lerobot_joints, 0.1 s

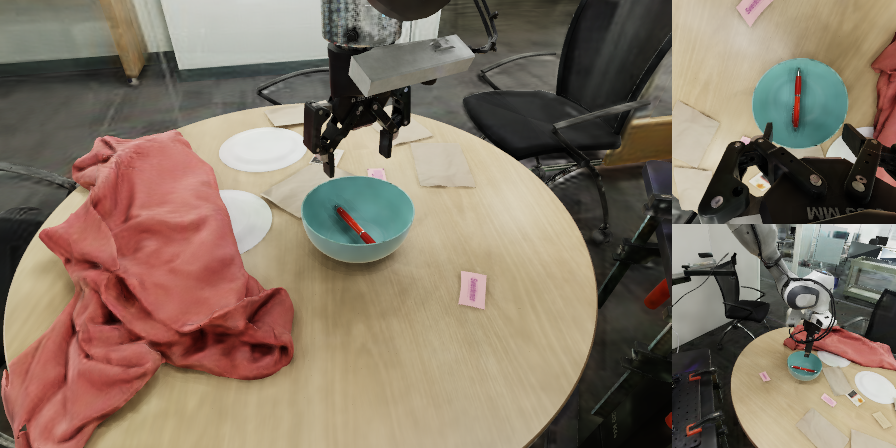R joints 23 32 -21 -113 17 142 28, 612 34 143, -1 0 -100, 59 80 0, 88. Camera 449 483 447, 31 -69 -65, -92 -39 -1
{"j1.pos": 23.4, "j2.pos": 31.8, "j3.pos": -20.9, "j4.pos": -112.9, "j5.pos": 16.6, "j6.pos": 142.2, "j7.pos": 27.9, "grip.pos": 100}

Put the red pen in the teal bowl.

{"j1.pos": 23.9, "j2.pos": 30.6, "j3.pos": -21.2, "j4.pos": -114.3, "j5.pos": 16.3, "j6.pos": 142.8, "j7.pos": 28.4, "grip.pos": 100}
